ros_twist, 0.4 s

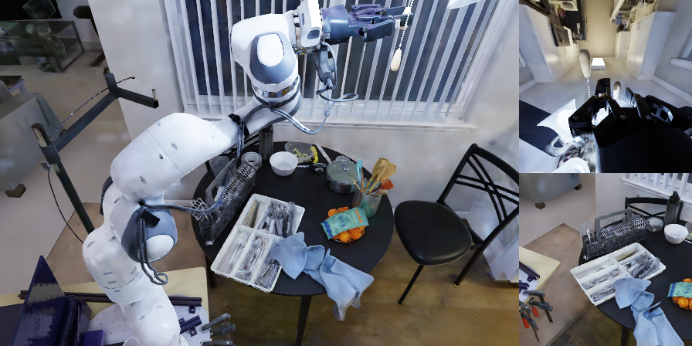R 189 -622 1151, -15 -98 15, 99 -15 0, 40. Camera -482 -216 1399, 72 -12 -68, -17 -99 0

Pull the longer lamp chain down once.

twist: {linear: {x: -0.051, y: 0.079, z: -0.074}, angular: {x: 0.01, y: 0.00, z: 0.00}}
gripper: {position: 0.040}
